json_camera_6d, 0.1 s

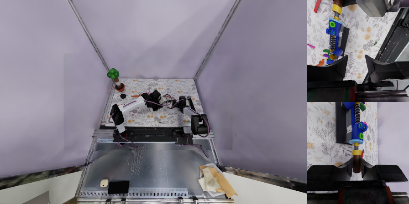R 174 0 1014, -75 -19 63, 3 -97 -25, 26. L 28 51 907, 46 29 84, 31 83 -46, 60. Camera 972, 0 -50 -87
{"right": {"position": [0.174, 0.000, 1.014], "rotation": [-0.658, 0.171, -0.733, 0.030, -0.967, -0.253], "gripper": 0.026}, "left": {"position": [0.028, 0.051, 0.907], "rotation": [0.832, -0.470, -0.293, 0.310, 0.833, -0.458], "gripper": 0.060}}

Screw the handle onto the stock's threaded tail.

{"right": {"position": [0.170, 0.000, 1.014], "rotation": [-0.653, 0.191, -0.732, 0.023, -0.962, -0.272], "gripper": 0.000}, "left": {"position": [0.028, 0.051, 0.907], "rotation": [0.833, -0.470, -0.291, 0.310, 0.833, -0.459], "gripper": 0.060}}
